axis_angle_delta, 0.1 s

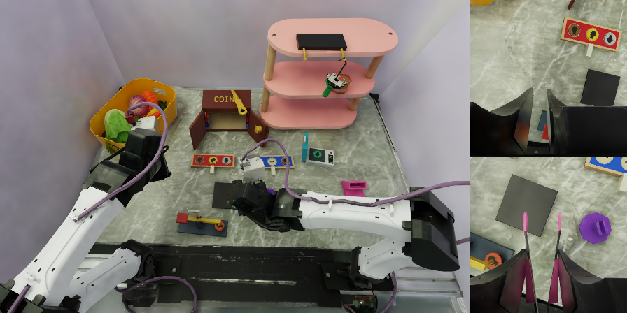R 188 12 124, 72 25 -65, 33 -95 -1, 36. L 240 257 198, 72 6 -69, 18 -98 11, 15. Camera -144 44 846, 55 1 -83, 2 -100 1

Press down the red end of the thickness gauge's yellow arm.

right position: -3.5 -2.3 -1.1; rotation: -0.54 0.48 0.70 5.8; gripper: 3.5
left position: -1.2 0.0 -0.6; rotation: -0.20 0.49 0.85 8.2; gripper: 1.4
